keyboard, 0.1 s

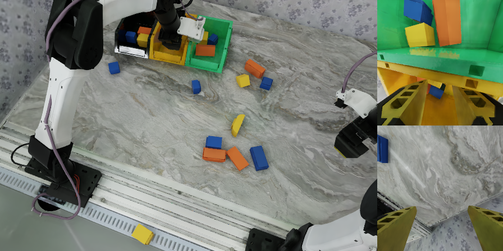R 398 576 249, 0 100 0, 82 0 57, 92. L -39 656 645, 18 94 29, -21 33 -92, 41. Camera 704, 0 90 44, 100 0 0

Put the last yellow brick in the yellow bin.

L> a2 r9 x1
